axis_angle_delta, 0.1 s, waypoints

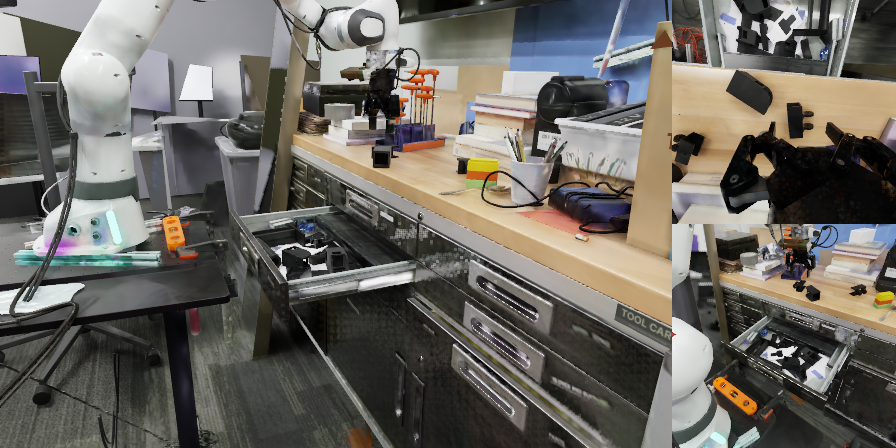R 695 166 75, 0 -1 -100, -13 99 -1, 84. Camera 135 -1100 257, 30 90 -31, 95 -32 0

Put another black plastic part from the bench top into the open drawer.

position: 2.3 1.2 0.0; rotation: 0.36 0.07 0.93 2.7
